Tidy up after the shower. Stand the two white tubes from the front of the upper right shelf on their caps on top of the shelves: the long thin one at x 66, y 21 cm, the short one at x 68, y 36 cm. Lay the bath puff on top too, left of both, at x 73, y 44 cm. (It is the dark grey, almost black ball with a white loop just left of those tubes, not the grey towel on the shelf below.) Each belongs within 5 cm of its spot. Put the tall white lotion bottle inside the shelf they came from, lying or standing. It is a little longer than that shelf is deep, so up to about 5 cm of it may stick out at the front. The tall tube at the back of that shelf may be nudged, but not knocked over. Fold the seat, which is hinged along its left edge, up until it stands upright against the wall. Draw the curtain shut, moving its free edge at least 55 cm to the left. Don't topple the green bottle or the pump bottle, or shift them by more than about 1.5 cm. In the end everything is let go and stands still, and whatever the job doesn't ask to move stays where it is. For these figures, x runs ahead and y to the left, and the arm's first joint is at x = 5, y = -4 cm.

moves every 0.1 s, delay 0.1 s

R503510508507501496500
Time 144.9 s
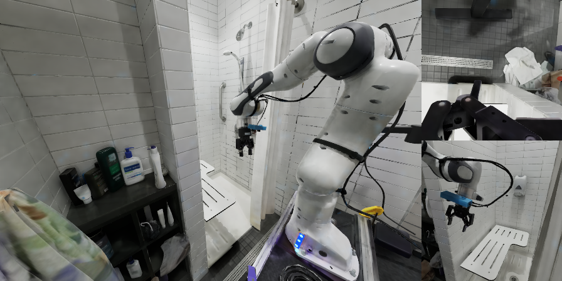C518 R548589428502593464427477436088e595477353

R507520516513501491500
R510530522519502487500
R510534523522503485500
R510535524523503484500
R511535525523504484500
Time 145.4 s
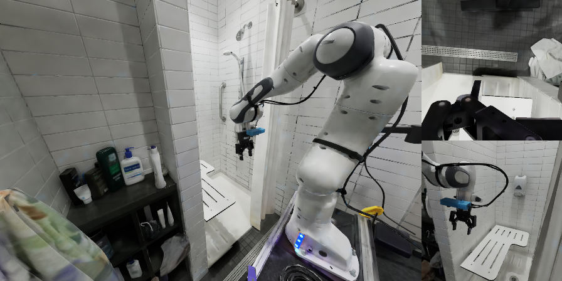C518 R550597435513597481425497434088e594477353

R512534526523504485500
R513534527523504485500
R513534527523504486500
R512534527523504486500
R511535527523504486500
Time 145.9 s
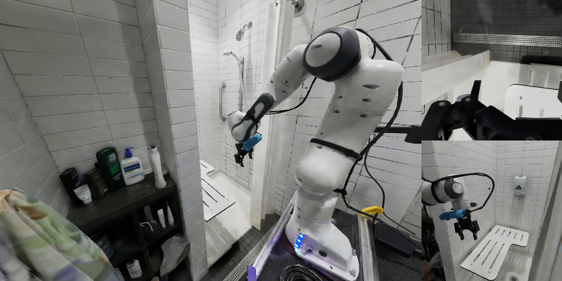C518 R555609444532594509426531441088e588478358

R510535527522504486500
R509536528522504487500
R508536529522503487500
R506537532523503487500
R505538533523503486500
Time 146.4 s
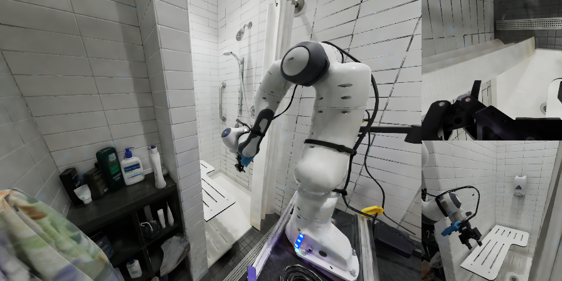C518 R560621452549580533433559456088e578481369

R501541530521499487500
R496545527519496488500
R493545523516494489500
R490547519513491491500
R488548516510489492500
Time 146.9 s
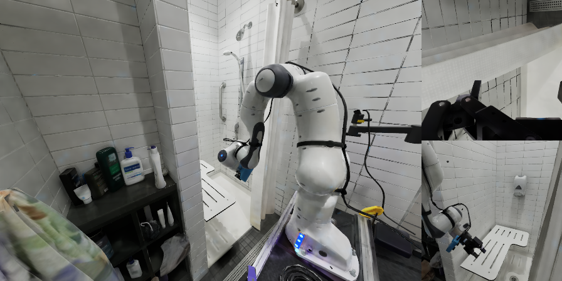C518 R561636459558563551444577469088e563491384

R487549514509487493500
R490536512507490495500
R490536511507489495494
R489538511507488495494
R488542511507486494500
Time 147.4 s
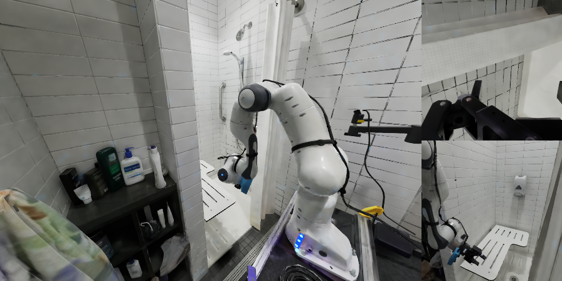C518 R558652461554555564455583467084e550504393

R491535509506490496500
R490538509506489496500
R489540510506488495500
R488544511506486495500
R490536509505489496500
